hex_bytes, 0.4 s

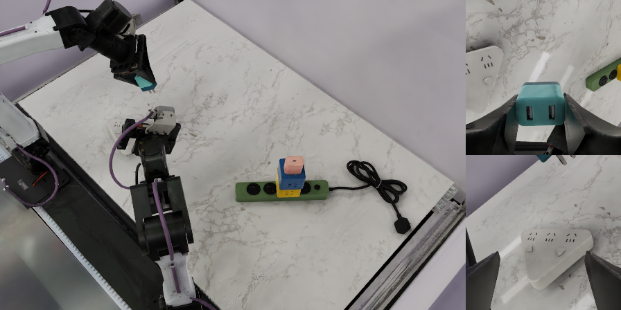R -233 1026 777, -25 8 96, 89 40 20, 86. L -228 957 887, 52 81 27, 85 -48 -20, 42. Camera 1175, 0 83 56, 100 0 0

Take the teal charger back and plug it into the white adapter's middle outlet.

4F57008385817A37D00007595F3A1EBE5872862FFF
